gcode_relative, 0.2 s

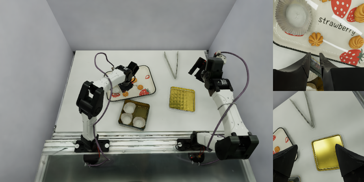R 345 -316 260, 81 -18 -55, -40 -87 -30, 83. L 347 111 77, 31 20 -93, 53 -85 0, 15. Camera -169 45 952, 50 -1 -86, -1 -100 0

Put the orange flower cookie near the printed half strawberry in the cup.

T2 G91 G1 X4.6 Y2.2 Z-15.2 A0.0 B-0.1 C2.7 S55.3
